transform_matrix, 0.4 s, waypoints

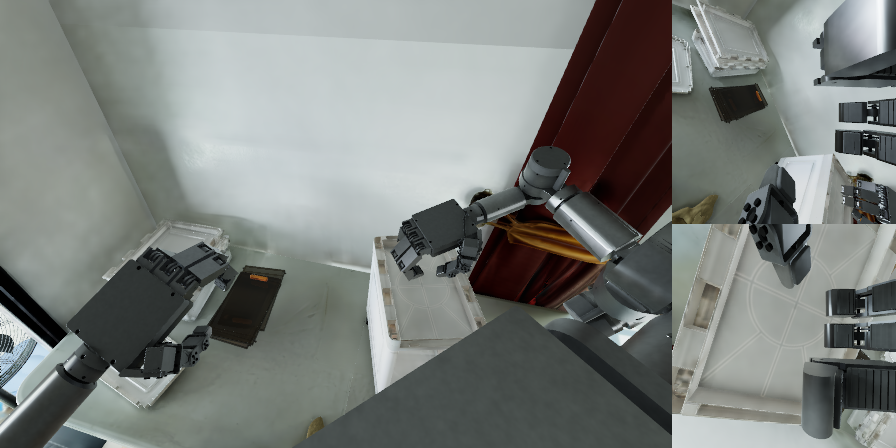R 361 -447 375, -8 -2 -100, -68 -73 7, 28, tips -61 -72 133, -64 -104 128, -40 -122 128, -6 -90 64. L 408 0 500, 24 -39 -89, 70 -57 43, 60, tips -58 77 133, -67 142 127, -47 171 130, -11 105 32. Base. Head -30 41. Camera 46 -28 931, 66 -38 -66, -50 -87 0
right matrix: 0.730 -0.678 -0.079 0.361 -0.682 -0.732 -0.019 -0.447 -0.044 0.068 -0.997 0.375; gripper: 0.028; thumb: -0.061 -0.072 0.133; index: -0.064 -0.104 0.128; middle: -0.040 -0.122 0.128; ring: -0.006 -0.090 0.064
left matrix: 0.676 0.698 0.236 0.408 0.725 -0.571 -0.386 0.000 -0.135 0.431 -0.892 0.500; gripper: 0.060; thumb: -0.058 0.077 0.133; index: -0.067 0.142 0.127; middle: -0.047 0.171 0.130; ring: -0.011 0.105 0.032
base: 0.000 0.000 0.000
head: -0.523 0.717

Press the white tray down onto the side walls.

right matrix: 0.688 -0.722 -0.072 0.351 -0.724 -0.689 -0.003 -0.464 -0.047 0.054 -0.997 0.373; gripper: 0.012; thumb: -0.062 -0.081 0.124; index: -0.059 -0.092 0.117; middle: -0.036 -0.110 0.117
left matrix: 0.676 0.698 0.237 0.408 0.725 -0.571 -0.385 0.000 -0.133 0.432 -0.892 0.500; gripper: 0.062; thumb: -0.059 0.078 0.133; index: -0.067 0.141 0.127; middle: -0.046 0.170 0.130
